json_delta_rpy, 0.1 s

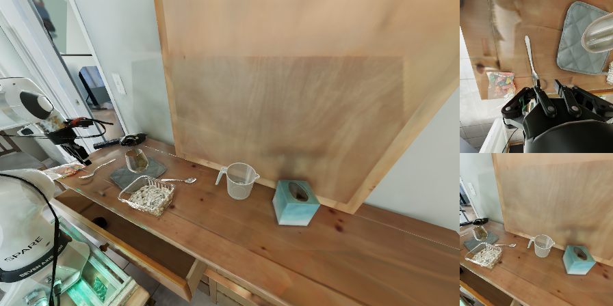R 258 244 90, 9 -12 -99, 5 -99 13, 40. Camera 77 -567 536, 75 34 -57, 45 -89 5

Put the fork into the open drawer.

{"arm": {"position": {"x": 2.9, "y": 2.0, "z": 0.7}, "rotation": {"roll": 1.0, "pitch": 0.5, "yaw": 0.3}, "grip": 0.45}}
